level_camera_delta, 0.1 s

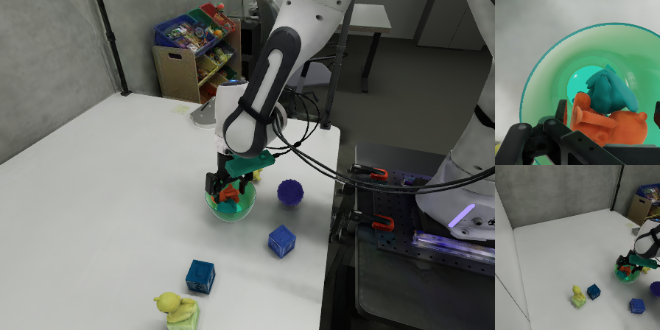R -54 596 542, -6 99 -16, -81 -14 -56, 85. Camera 663, 0 65 76, 100 0 0

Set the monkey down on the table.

R493514501499499500501
